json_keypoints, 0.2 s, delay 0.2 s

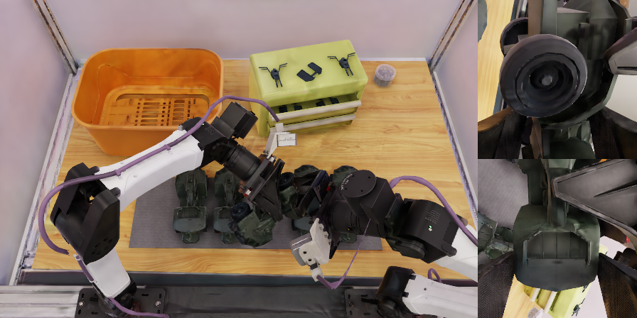R 161 -98 238, 35 70 -62, 41 48 77, 78. L 148 -42 210, -44 -79 -43, -55 -14 82, 59. Camera -183 21 969, 51 2 -86, 1 -100 -1
{"right": {"points": [118.7, -182.4, 312.9, 140.2, -121.8, 200.4, 180.8, -74.6, 276.4]}, "left": {"points": [200.9, 52.3, 260.9, 126.3, -47.9, 242.0, 169.9, -36.9, 177.0]}}

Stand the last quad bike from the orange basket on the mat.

{"right": {"points": [119.0, -182.0, 313.5, 143.6, -117.9, 206.9, 177.6, -78.3, 270.1]}, "left": {"points": [201.0, 52.4, 260.8, 135.7, -45.5, 228.0, 160.5, -39.3, 191.0]}}
